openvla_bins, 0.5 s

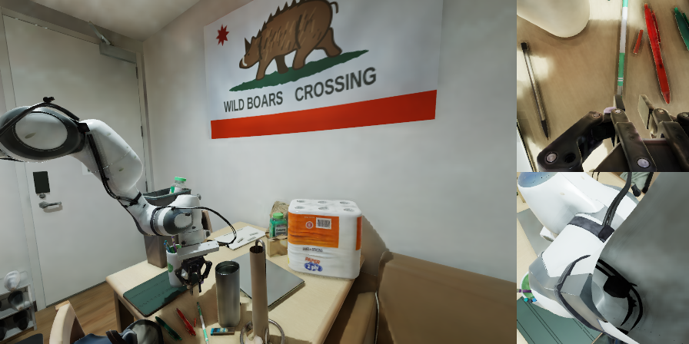R -230 432 756, 10 99 -6, -89 7 -44, 25. Camera 575, -2 -99 -11

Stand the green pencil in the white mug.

128 130 128 127 129 127 71
